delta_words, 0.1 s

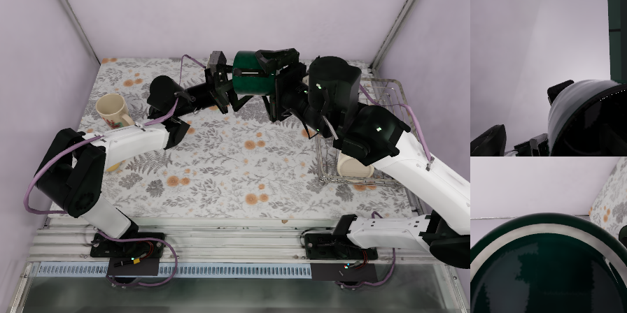R 63 422 436, -55 21 80, 16 98 -15, 87. L 40 468 465, 94 -33 11, -31 -94 -14, 61. Camera 846, 1 87 50, 100 -1 0

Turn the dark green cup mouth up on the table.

R left 1 up 2 away 1 tipaway 0 close 41 L right 5 down 7 away 2 tipleft 1 close 40
